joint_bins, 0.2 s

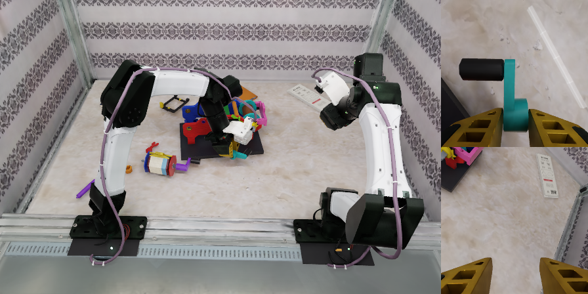R joints -6 40 61 -66 -9 -43, 198 -299 258, 70 7 -71, 48 -78 41, 37. L joints -47 112 88 -58 26 72, 220 -31 87, -24 -37 -90, -87 50 2, 17. Camera -534 -14 820, 73 2 -69, 2 -100 0

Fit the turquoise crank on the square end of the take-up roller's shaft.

153 120 120 129 139 116 98 132 133 131 129 152 147 0
